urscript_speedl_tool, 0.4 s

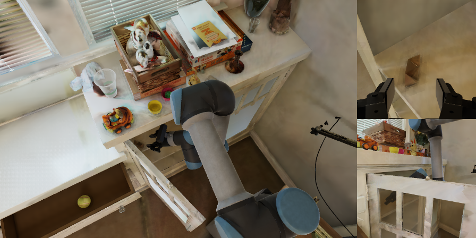R -139 1165 474, -75 63 17, 23 0 97, 46. Camera 1256, 1 89 46, 100 -1 0

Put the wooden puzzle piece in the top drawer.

speedl(in_tool([0.002, 0.002, 0.021, 0.01, 0.00, -0.01]), a=5)
rq_move(118)
